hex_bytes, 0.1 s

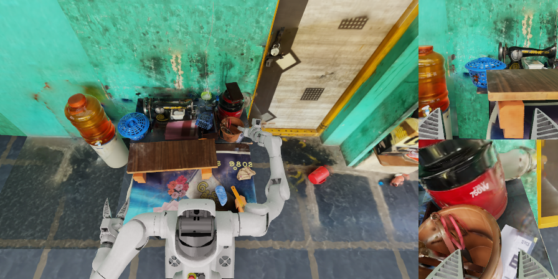R 281 1347 891, -21 71 67, 96 28 0, 68. L -489 1310 363, -4 21 98, 100 0 4, 108. Camera 1507, 2 86 51, 100 -3 0

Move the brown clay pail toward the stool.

7FB81F87A8008008006F8800800800800800800152
